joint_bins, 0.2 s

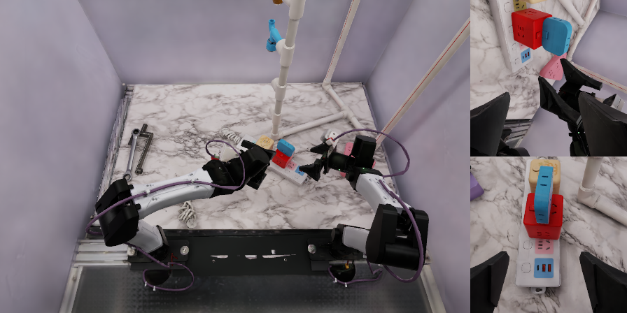R joints -11 69 30 0 -60 -36, 293 -219 130, 54 79 -31, 82 -57 -1, 82. L joints -63 86 64 -22 -26 -112, 237 -60 200, 69 -38 -62, 53 -31 79, 79. Camera -168 44 968, 49 0 -87, -1 -100 0

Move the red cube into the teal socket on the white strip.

128 128 128 128 128 128 241 128 128 128 128 128 128 233
